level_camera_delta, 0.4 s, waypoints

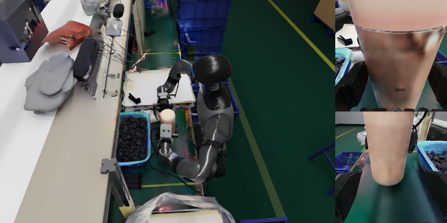R -13 829 700, 13 11 -99, -99 1 -13, 80. L 1 819 635, 9 11 99, 100 -1 -9, 71. Camera 939, 0 75 66, 100 0 0

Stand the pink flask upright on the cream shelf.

R500500500500500500501 L440428459486487501459
